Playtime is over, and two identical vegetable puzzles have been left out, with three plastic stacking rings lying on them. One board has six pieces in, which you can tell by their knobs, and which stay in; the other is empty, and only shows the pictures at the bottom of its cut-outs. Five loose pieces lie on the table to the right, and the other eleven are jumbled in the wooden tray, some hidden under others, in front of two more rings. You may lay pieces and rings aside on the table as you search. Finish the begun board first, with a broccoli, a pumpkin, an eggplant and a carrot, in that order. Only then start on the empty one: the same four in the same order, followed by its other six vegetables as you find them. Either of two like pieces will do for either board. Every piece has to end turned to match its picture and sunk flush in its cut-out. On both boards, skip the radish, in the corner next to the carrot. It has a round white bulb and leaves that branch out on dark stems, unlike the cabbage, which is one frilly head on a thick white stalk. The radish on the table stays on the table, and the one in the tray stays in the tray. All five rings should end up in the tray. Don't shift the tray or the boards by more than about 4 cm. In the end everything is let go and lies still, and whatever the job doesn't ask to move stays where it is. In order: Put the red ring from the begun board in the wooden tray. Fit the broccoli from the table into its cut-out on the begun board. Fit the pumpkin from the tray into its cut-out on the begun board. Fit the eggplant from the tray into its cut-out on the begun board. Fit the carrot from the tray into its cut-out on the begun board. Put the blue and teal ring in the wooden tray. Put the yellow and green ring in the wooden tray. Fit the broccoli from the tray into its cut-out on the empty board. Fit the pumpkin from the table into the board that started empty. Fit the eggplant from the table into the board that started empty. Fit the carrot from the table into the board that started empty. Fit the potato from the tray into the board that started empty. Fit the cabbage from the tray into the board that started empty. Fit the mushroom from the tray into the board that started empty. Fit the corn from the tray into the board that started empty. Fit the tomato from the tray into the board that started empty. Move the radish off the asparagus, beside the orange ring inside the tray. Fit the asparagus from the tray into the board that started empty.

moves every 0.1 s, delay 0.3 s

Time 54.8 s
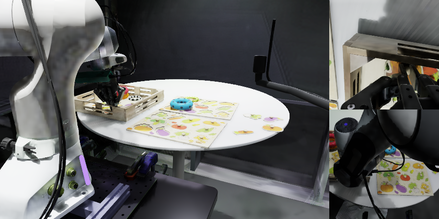C519 R451584497515598510407511534012e443432417

hold
R500488500
R500476500
R500457499496492499490
R501442498493484499490
R503431496490478499490
R506426494490475500490
R516445483490476500490
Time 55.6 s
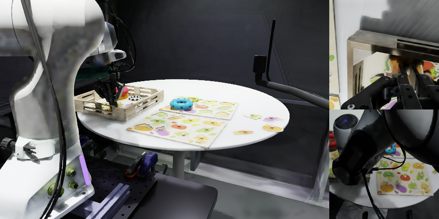C519 R450579497515598510406512531012e443429413

R524467474490476501490
R524487472491480501490
R525506468491481502490
R525515468492482502490
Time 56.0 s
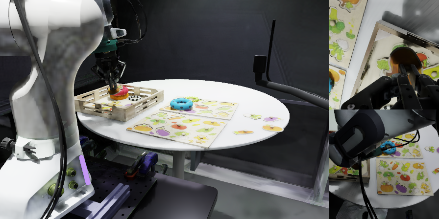C519 R453560494515599505401515508012e444423399

R524518471492483502490
R526519472493482503490
R528519474494481503490
R527519477495482503490
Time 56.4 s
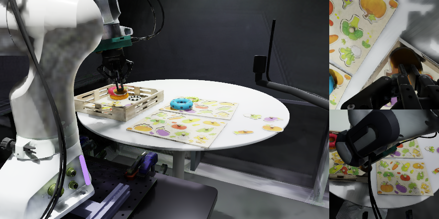C519 R461561485515599499402515488012e446421394

R528520476495482503490
R529521476495481503490
R529521478495481502490
R530525479495481502490
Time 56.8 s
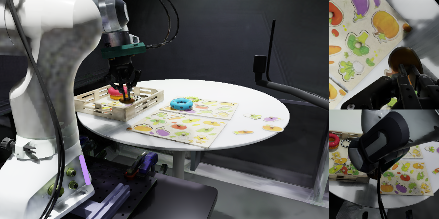C519 R468566475513599494405511471012e448421394

R528527482495481502490
R526527486496483502490
R522523491497486501490
R517522498497488501490
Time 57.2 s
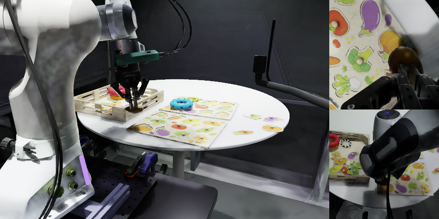C519 R475572466512599490411506455012e450421394

R513521502498489501490
R510520506498491501490
R510518507499492500490
R511517509499493500490
